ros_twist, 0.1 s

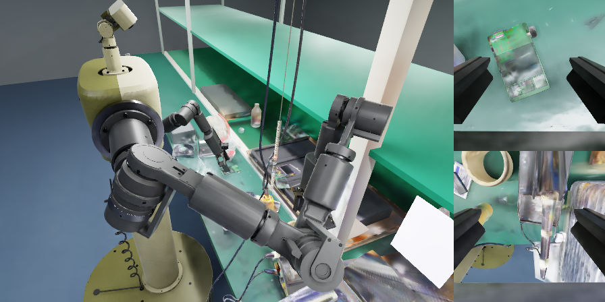R 394 -423 251, -2 0 -100, -3 -100 0, 78. L 397 149 43, 40 -14 -91, -37 -93 -2, 71. Camera 6 -803 828, 31 76 -56, 93 -38 0

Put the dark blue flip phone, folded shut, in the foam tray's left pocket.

right_twist: {linear: {x: 0.000, y: 0.000, z: 0.000}, angular: {x: 0.00, y: 0.00, z: 0.00}}
right_gripper: {position: 0.078}
left_twist: {linear: {x: 0.009, y: -0.107, z: 0.041}, angular: {x: 0.24, y: 0.07, z: -1.60}}
left_gripper: {position: 0.073}
